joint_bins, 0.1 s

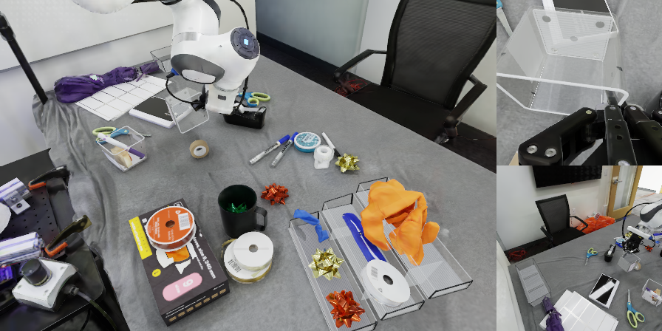R joints -37 42 31 -105 27 129 48, 615 40 108, -2 67 -74, 99 13 9, 3. Camera 269 -720 609, 40 62 -67, 81 -58 -5

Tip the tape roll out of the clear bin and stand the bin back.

147 122 115 128 107 129 154 1
